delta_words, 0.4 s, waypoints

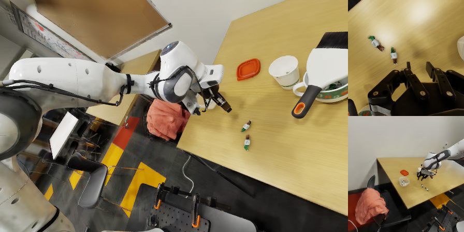R -200 534 449, -1 100 -3, -40 2 91, 40. Camera 636, -54 59 61, 74 67 0

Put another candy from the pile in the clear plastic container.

R right 29 down 51 near 66 tipaway 2 ccw 7 tipright 1 close 1
